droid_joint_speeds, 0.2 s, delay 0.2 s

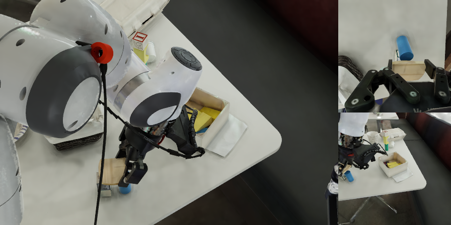R joints -39 10 0 -141 20 130 -147, 327 -199 77, -9 42 -90, -100 -5 8, 67. Camera -386 -210 1163, 62 -8 -78, -13 -99 0

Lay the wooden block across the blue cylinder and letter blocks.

[0.01, 0.04, 0.02, -0.04, 0.03, 0.12, -0.01, 0.69]
